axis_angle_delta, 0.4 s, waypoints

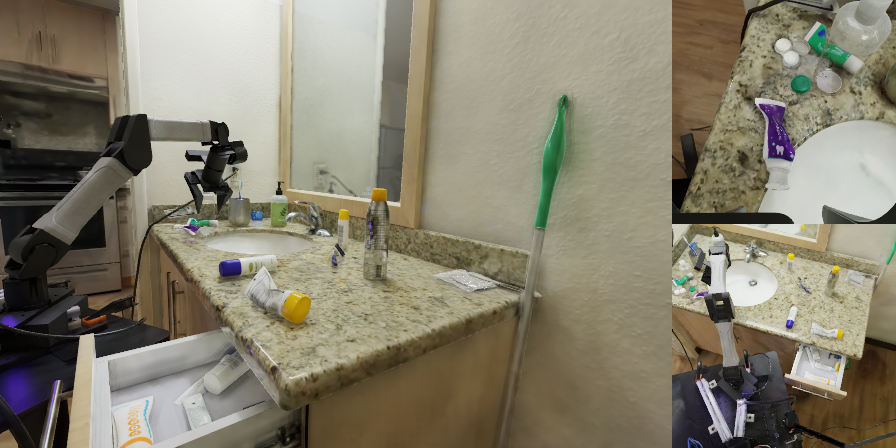R 278 390 97, -33 53 -78, 82 57 4, 67. Camera 438 -722 226, 22 96 -15, 98 -22 4

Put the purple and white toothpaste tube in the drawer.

position: -3.6 5.0 -7.0; rotation: 0.72 0.52 0.46 3.7; gripper: 6.6
